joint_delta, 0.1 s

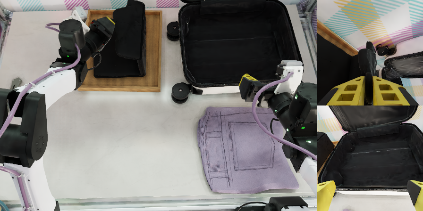R joints 0 58 32 4 -9 7, 350 -281 195, 92 15 -37, 9 -98 -16, 93. L joints -11 120 77 28 17 -57, 580 147 155, 85 -45 -26, -1 -52 85, 9. Camera -7 10 870, 39 -1 -92, -3 -100 -1

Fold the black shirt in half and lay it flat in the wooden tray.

L532515516396487597491
